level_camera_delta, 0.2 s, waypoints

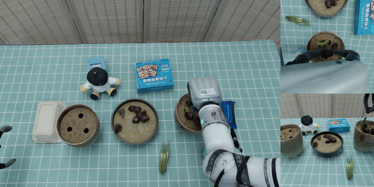R 168 636 236, -7 100 -2, -6 1 100, 23, tips 1 105 119, -9 128 142, -13 84 77, -31 89 70, -47 89 61. L -440 687 101, 35 81 47, -6 -48 87, 96, tips -1 70 144, 10 156 152, 17 85 87, 30 82 75, 47 84 65. Camera 861, -1 92 39, 100 1 0

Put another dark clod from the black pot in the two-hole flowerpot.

R527519507501502495477t500500500i500500500l500500500 L500500500500500500499t500500500i500500500
